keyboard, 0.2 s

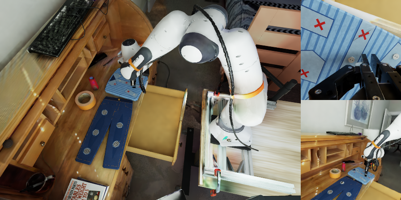R -108 928 697, 0 100 -4, 5 -4 -100, 13. Camera 1109, 0 85 53, 100 0 0

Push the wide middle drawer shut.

> d28 s7 e1 x3
